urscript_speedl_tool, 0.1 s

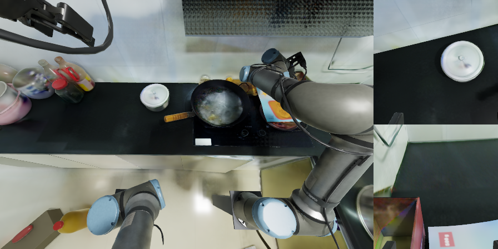R 681 578 610, 86 50 1, -1 4 -100, 88. L -265 173 315, -7 84 54, 97 18 -15, 87. Camera 773, 0 89 46, 100 0 0

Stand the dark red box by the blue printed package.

halt
